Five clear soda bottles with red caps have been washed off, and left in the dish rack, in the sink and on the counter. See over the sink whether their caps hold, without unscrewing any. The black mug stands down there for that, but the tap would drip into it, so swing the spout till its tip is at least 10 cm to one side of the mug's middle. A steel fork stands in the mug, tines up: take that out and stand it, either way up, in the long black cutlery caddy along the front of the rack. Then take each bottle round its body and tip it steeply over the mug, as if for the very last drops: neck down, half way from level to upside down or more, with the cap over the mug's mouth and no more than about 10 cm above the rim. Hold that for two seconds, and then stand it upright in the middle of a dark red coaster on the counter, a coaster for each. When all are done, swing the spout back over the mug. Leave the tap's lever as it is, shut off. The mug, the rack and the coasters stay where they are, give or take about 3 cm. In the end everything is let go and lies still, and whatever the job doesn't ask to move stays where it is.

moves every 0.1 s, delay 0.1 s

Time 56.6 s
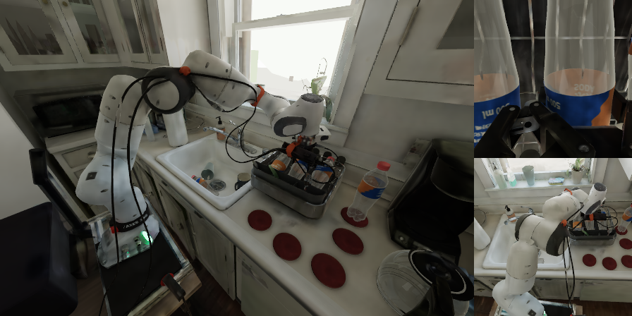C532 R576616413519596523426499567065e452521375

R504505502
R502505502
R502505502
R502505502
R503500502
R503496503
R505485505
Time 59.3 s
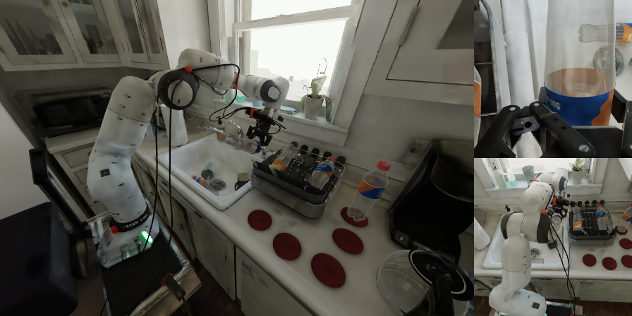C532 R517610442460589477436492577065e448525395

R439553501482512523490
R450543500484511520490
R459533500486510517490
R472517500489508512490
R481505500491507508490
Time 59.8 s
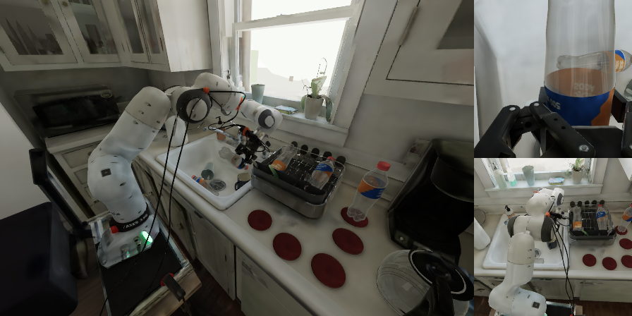C532 R497635443435569469447489584065e455538402

R489493499493506504490
R493485499494505502490
R495482498495504502490
R495482498495503501490
R495483497496503501490
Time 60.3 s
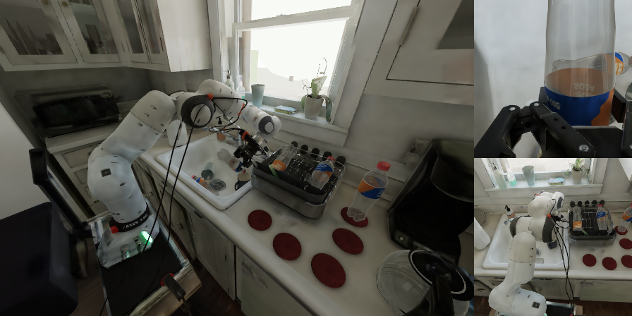C532 R495637444433567468449490586065e456542403

R495485497495503501490
R495487497496503501490
R497490498498502501490
R498493498
R499496498
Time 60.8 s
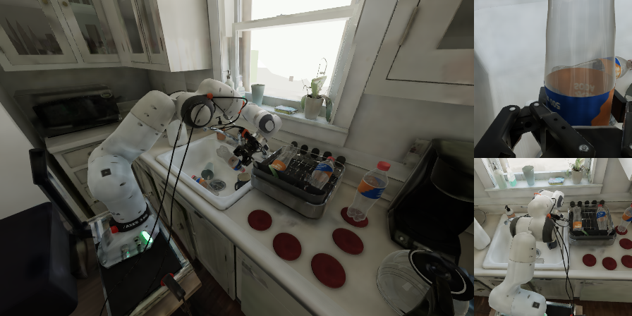C532 R494634444431565468452492587065e456542403

R500498498
R500499498
hold
hold
R498501499
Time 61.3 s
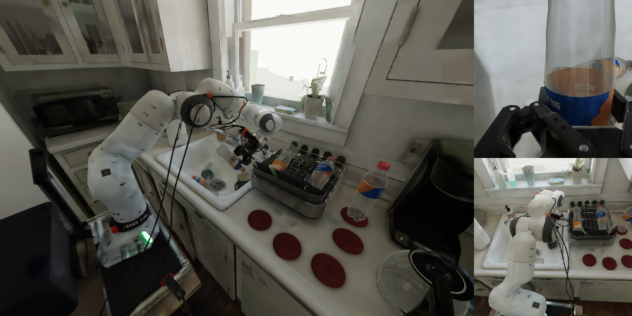C532 R494633443431564468452492588065e456542403

R498501499
R498501499
hold
hold
hold
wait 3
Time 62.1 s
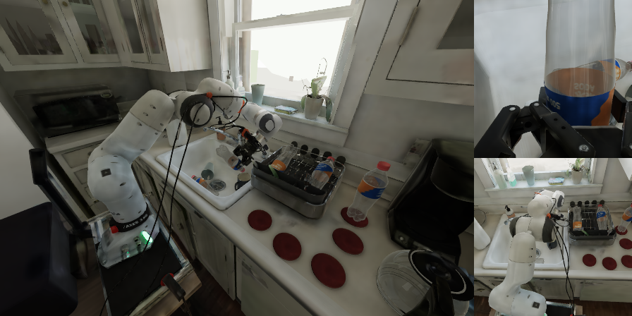C532 R494633443430564468452492588065e456541403

hold
R501501501
R501501501
R501501501
R501501501
R501501501
R501501501
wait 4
R503496499501500498490
R505492499502500497490
R511480496504501494490
R516469493507502492490
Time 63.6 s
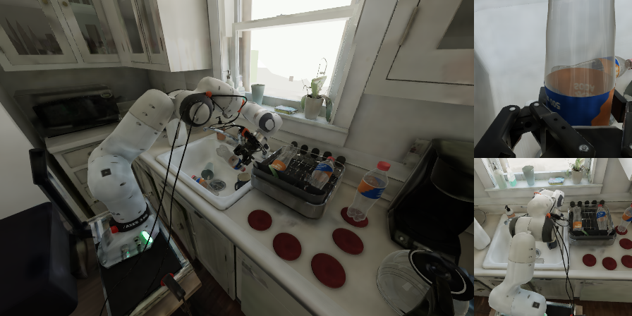C532 R495632444432567469452491587065e455538401

R524452487512503487490
R529440483516504484490
R534430477520506482490
R536425473523507481490
R537427469525507481490
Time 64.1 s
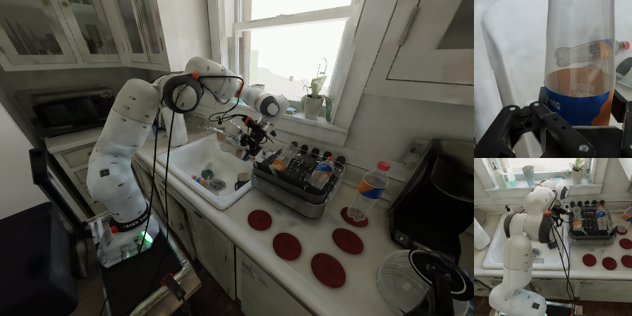C532 R507615440445582484453486587065e448525393

R538432467526507481490
R539438465527507481490
R541443465527507480490
R544448463528507480490
R546451462528507479490
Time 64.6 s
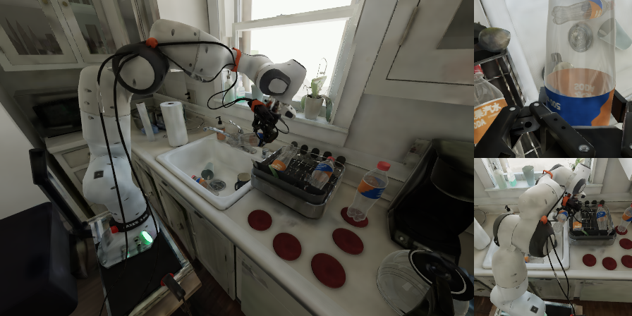C532 R526586426471593522456467583065e434508375

R548455460527506479490
R550457460527506478490
R552461460526506477490
R555463460525507476490
R557467459523507475490
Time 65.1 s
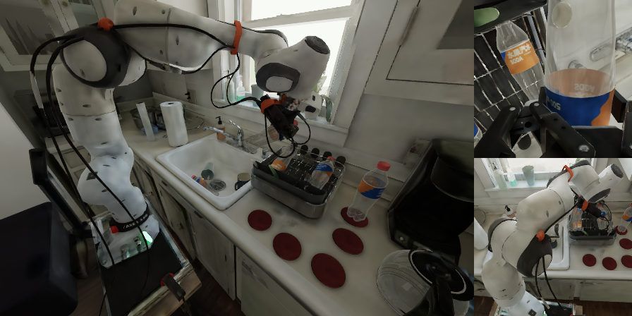C532 R546570410502583555452452574065e427503365

R559469459522507475490
R561472459520507474490
R563474460518507474490
R566479459516507473490
R569484458514507472490
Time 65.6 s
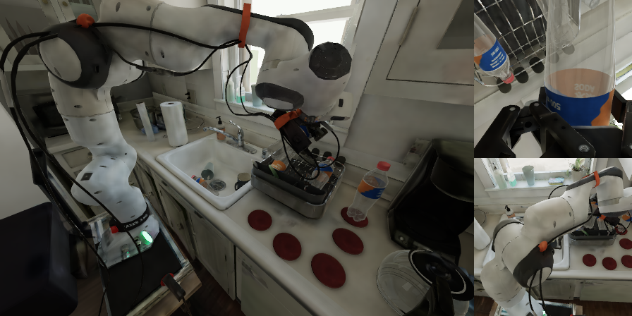C532 R566558391534559573445450567065e427503360

R569490455511507471490
R569494452508507471490
R564498448505506471490
R561500446503505471490
R554505446500505473490
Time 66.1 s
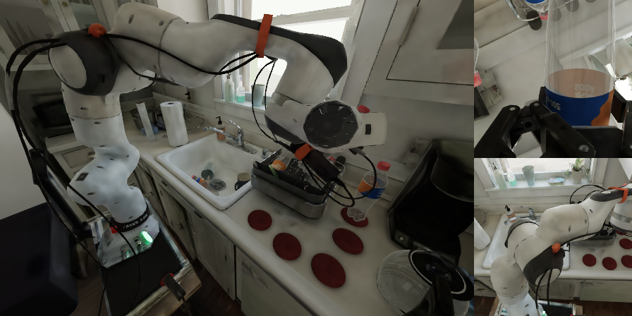C532 R585557370560533572439462569065e435507356

R548510448499504474490
R540516453499503476490
R534521457500503477490
R527530462501502477490
R522538464502502477490
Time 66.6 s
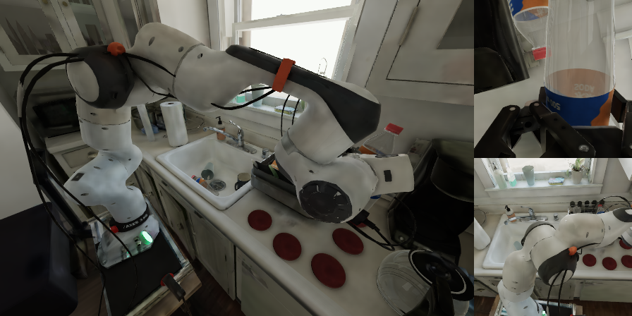C532 R596566348576516564440479577065e445514351

R517547471502502478490
R513554477502502478490
R510551489502500481490
R508546498501499484490
R508535505501497488490
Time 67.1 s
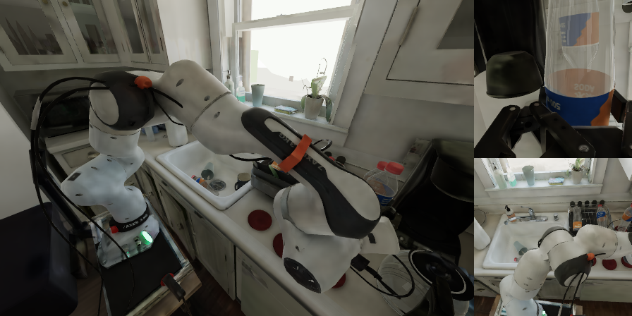C532 R598588337582500558443489581065e454522346

R507526508501497490490
R507515509501496491490
R507510508501496492490
R507504507501496493490
R508501506502496493490
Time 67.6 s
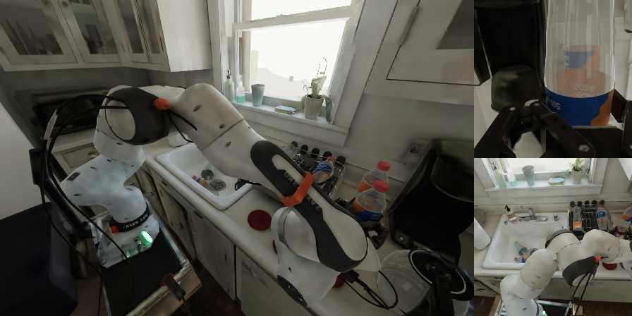C532 R597599337582498557443492582065e459528344

R508498506502496494490
R508497506502496494490
R509497506501496494490
R509497506501496494490
R509497506501496494490
R509497506501496494490
R509497506501496494490
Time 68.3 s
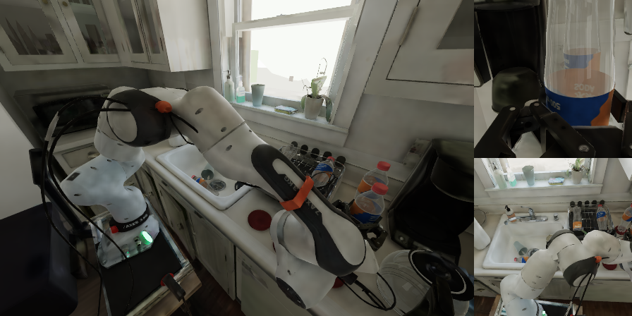C532 R597600337582497558442492581065e460529344

R508497505501497495490
R507498504501497496490
R506498502
R503498501
R501498500
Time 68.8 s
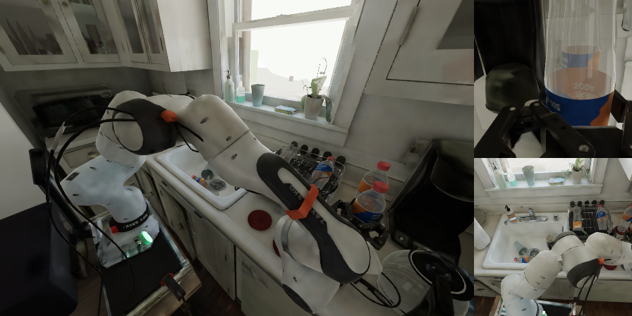C532 R599600339580492560439493579065e461532342

R499498500
R498498499
R498498499
R498498500
R498498500
R498498500
R498498501
R498498501
R498498501
R498499501
hold
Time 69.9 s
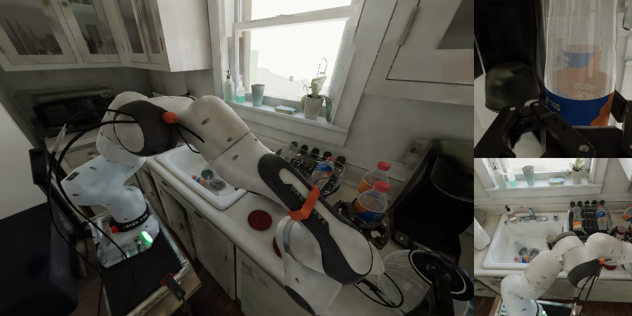C532 R600599338579492560439494579065e462532342

R498501501
R498502501
R498502501
R498502501
hold
hold
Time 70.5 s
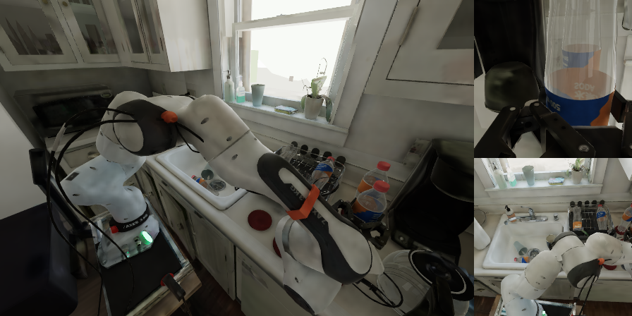C532 R599599339579492560439494579065e461532342

hold
hold
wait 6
R500502499
R500505499
R501504499500500500519
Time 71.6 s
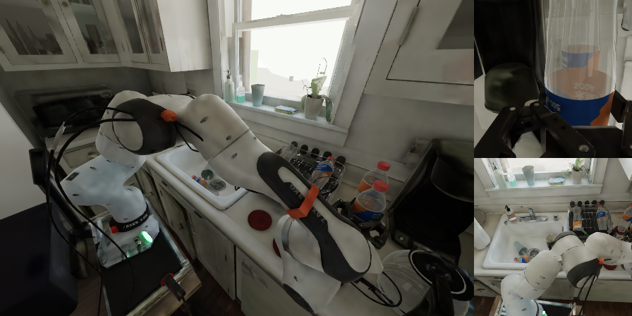C532 R599599339580493560439494579065e461532342

R501504500500500500519
R501503500500500500519
R501503500500500500513
R501503500
R501503500
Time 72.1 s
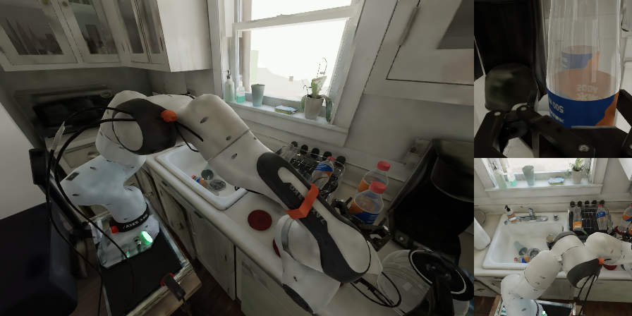C532 R599599339580493560439494579084e461532342

R501503500
R501503500
R501503499
R501503499
R501502499
R502502499
R499502498499500499500
R496502496498500499500
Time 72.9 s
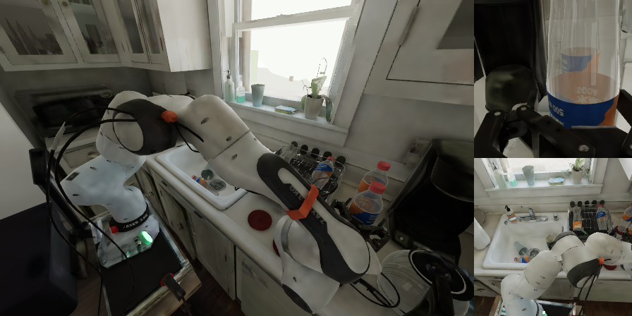C532 R599600339580493560439493579084e461532342

R488503490496500499500
R480504486494500498500
R464504476493500499500
R451500468494499499500
R446480470491495505500
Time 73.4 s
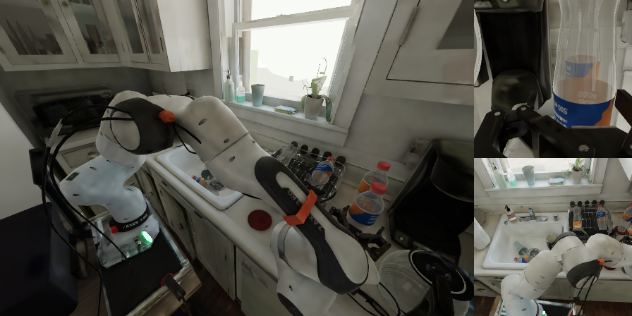C532 R594605332580499560440497580084e459529342

R445461475488491510500
R456440493485489516500
R466426510483489520500
R477425527482491521500
R483429538481493521500
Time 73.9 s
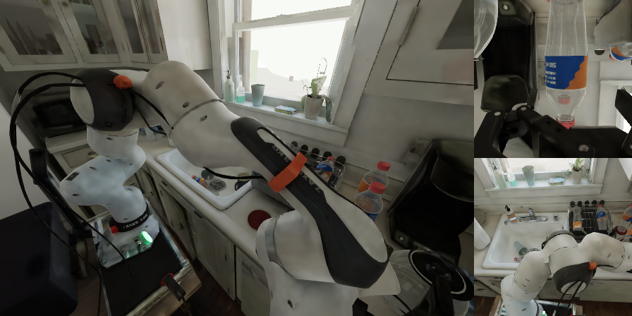C532 R579589326569526568430499572084e448518343

R489442545482495519500
R492453545484497517500
R497468546486498515500
R500479546487498513500
R505493552486498513500
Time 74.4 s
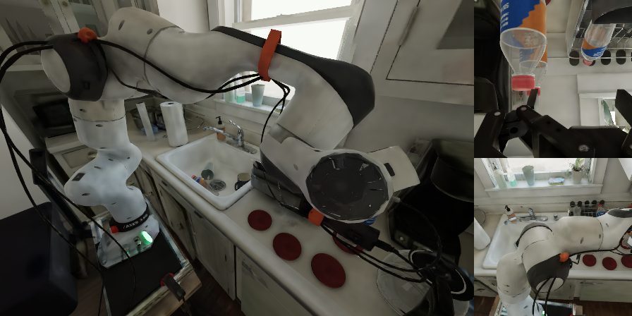C532 R576572344555554564426497567084e436508353

R509502557485498513500
R513514567484499513500
R517522574482499514500
R519532576481500513500
R522540575479502513500
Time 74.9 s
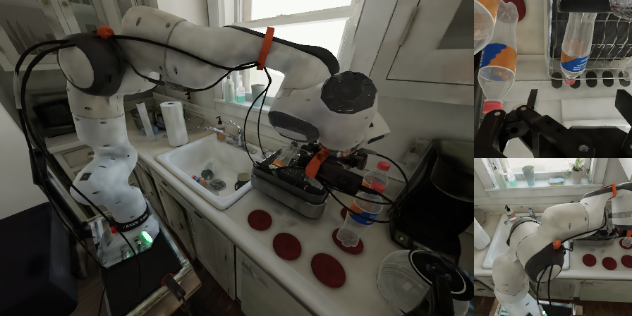C532 R578577370541575552424497565084e437508361

R524547565479504511500
R526551557479505509500
R527549539483505506500
R527547524486506504500
R524536509490505503500
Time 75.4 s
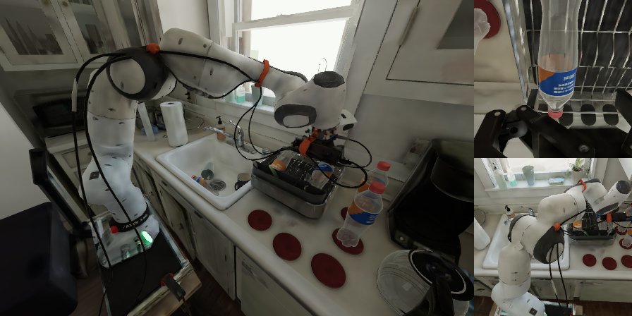C532 R583595392532589531426503567084e444514371

R521526501493504502500
R517513498496503500500
R513504498498502499500
R510499499
R507497500
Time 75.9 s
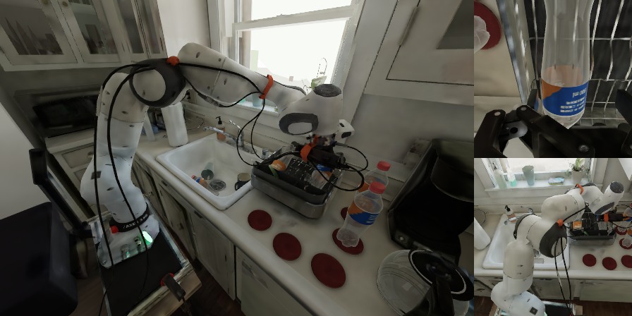C532 R586602392531592526427505569084e450518375

R507498500
R506499500
R505500500
R504501500
R503501500
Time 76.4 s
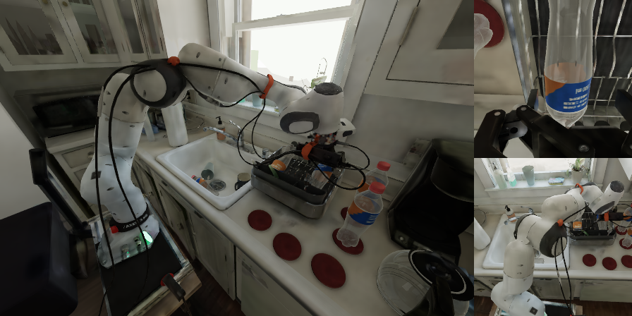C532 R587602392532591525428506569084e450519375

R502501500
hold
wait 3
R501503502
R503507503500500501500
R508518507500499502500
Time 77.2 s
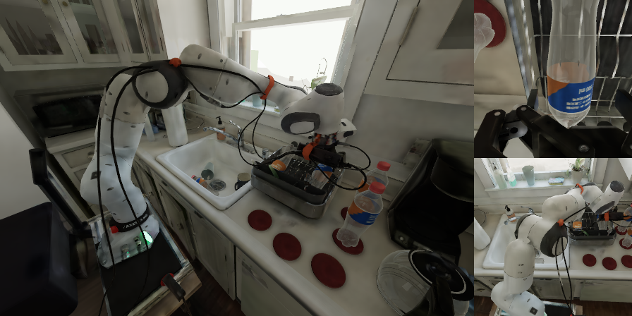C532 R588602392532592524428506569084e452520375

R512528511500498503500
R514534512500498503500
R514536512500498503500
R513530511
R511524510
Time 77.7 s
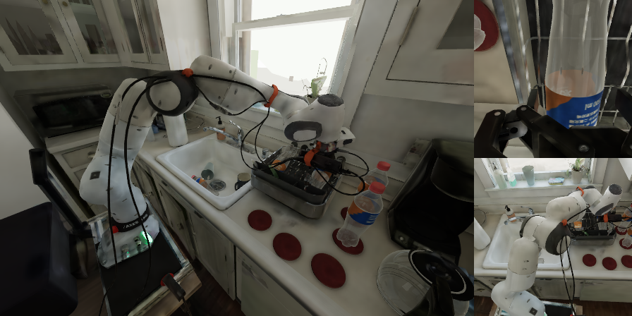C532 R592613395529593523427505568084e457526377

R509516508
R507511507
R505505506
R503502505
R502499505503500500460
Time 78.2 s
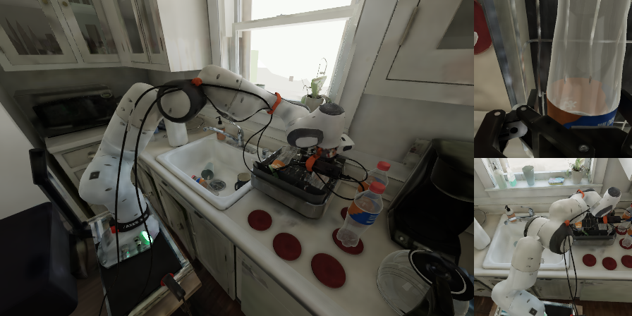C532 R594618396528593523427506568084e460530378

R501499505503500500460
R500499505503500500460
R500500505502500500460
R499501504502500500460
R499501504502500500460
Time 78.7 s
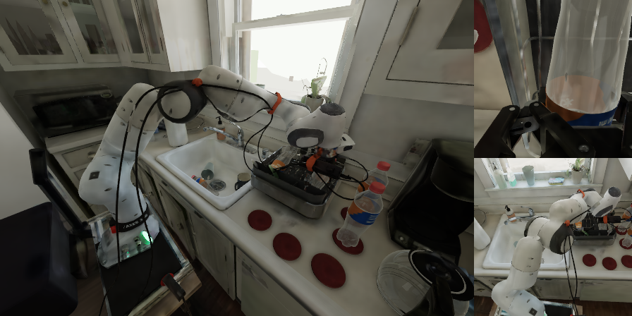C532 R594618397528593524427505568065e460530377

R499501503501500500460
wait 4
R499496502
R500491502
R502479503
R503468504
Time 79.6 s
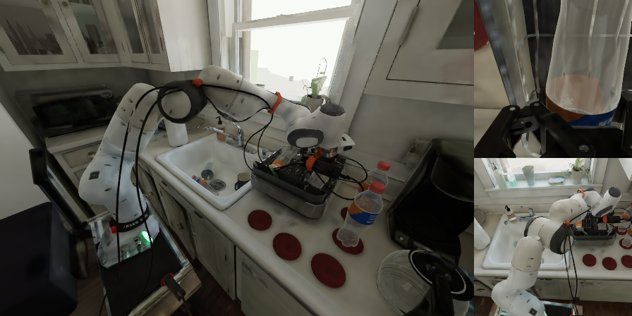C532 R595617398529592525427504568065e460530378

R503451509497500500490
R501439514494501500490
R481437527488500504490
R461440539483499508490
R436450540480498513490
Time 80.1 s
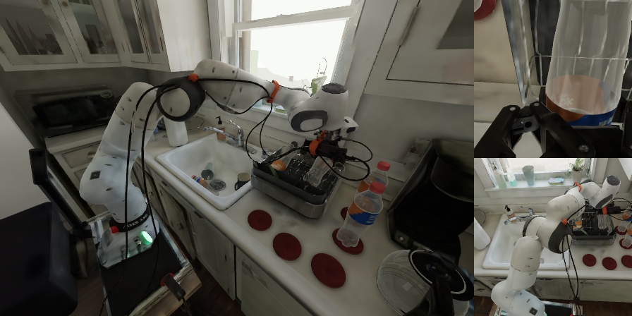C532 R594600407528594521425508566065e457528380

R420458534479499516490
R411466524479500517490
R407471516479500517490
R404482513479501517490
R402492513478501517490
